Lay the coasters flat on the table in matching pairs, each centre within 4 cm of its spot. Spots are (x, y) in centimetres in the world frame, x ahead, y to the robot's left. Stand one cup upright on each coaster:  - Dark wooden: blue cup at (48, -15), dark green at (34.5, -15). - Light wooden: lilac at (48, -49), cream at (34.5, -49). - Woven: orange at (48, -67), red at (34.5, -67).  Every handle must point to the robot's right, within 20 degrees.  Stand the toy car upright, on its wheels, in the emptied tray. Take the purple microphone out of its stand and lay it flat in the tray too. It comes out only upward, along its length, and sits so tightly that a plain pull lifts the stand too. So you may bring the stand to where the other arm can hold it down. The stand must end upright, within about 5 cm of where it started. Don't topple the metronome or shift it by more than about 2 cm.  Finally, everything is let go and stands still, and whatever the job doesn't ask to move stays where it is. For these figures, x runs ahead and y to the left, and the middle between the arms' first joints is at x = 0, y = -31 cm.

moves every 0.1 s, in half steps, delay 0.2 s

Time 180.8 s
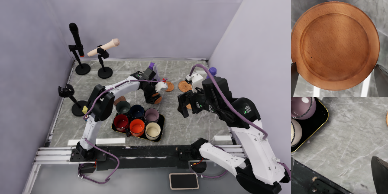C559 R552642324464571560586500552088 L524704368557582504513496401084

L589474496507500493490
L574474500507498493490
L561480502508496491490
L547484503508496491490
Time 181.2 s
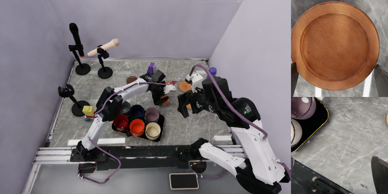C559 R552642324464571560586500552088 L537706365557582501509495401084

L539486511510494490490
L537488519511494488490
L536486523512494487490
L535472524515496484490
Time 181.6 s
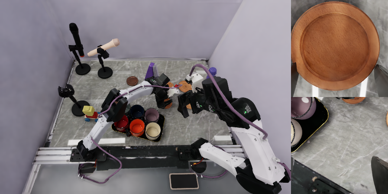C559 R552642324464571560586500552088 L540712362554584498509492401084

L530472523515496487490
L526476522515496487490
L523482519514496488490
L522486518511496488490
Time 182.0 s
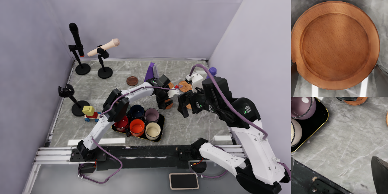C559 R552642324464571560586500552088 L542713363556583500509493401084

L519490515511496491490
L515494514510496493490
L513496512510496493490
L512496511508496494490
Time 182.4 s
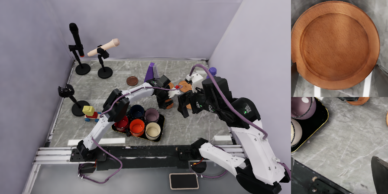C559 R552642324464571560586500552088 L543714364558582501509495401084

L509496508507496496490
L506496505506496497490
L506496505506496497490
L506496505506496497490
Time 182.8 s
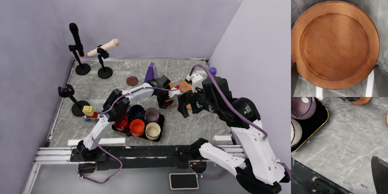C559 R552642324464571560586500552088 L544714365559581502509496400084

L504496504504496498490
L503496503
L501496501
L500496500
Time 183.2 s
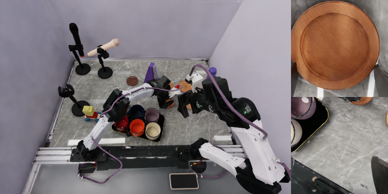C559 R552642324464571560586500552088 L544714365560580504510498400084

L500494500
L500496500
L499496499
L499494499
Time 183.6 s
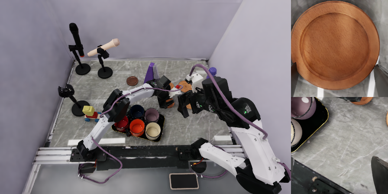C559 R552642324464571560586500552088 L544714365560580505511498401084

L499494499500500500514
L499496499500500500506
L499496499500500500505
L497494500
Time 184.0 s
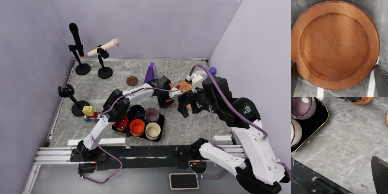C559 R552642324464571560586500552088 L545714365560580505511498401087

L497494500
L496494499
L493496499
L490496499
L483492498499498501500
L476490497
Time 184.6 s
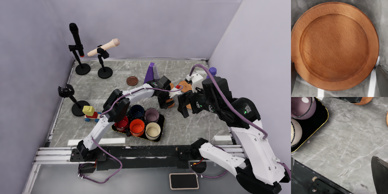C559 R552642324464571560586500552088 L545714365560580505511499401088

L472478495
L473470494497498503500
L479426496503498494500
L483386501508498488500
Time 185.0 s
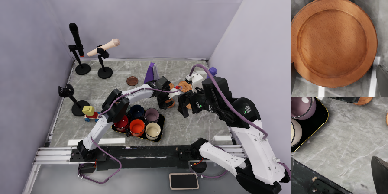C559 R552642324464571560586500552088 L543714364560580505510499401088

L483370506511496488500
L492358517514496485500
L481370526512492487500
L470384532511488491500
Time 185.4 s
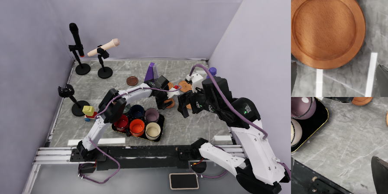C559 R552642324464571560586500552088 L540707362560580505511498401088

L448392544511482491500
L432392552514478491500
L432398549514478488500
L425416548512478490500
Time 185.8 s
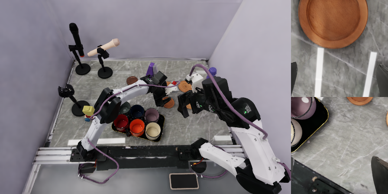C559 R552642324464571560586500552088 L534700365558581509517499401088

L427434549512476490500
L431446548510478490500
L433450560512476487500
L437444570514474483500
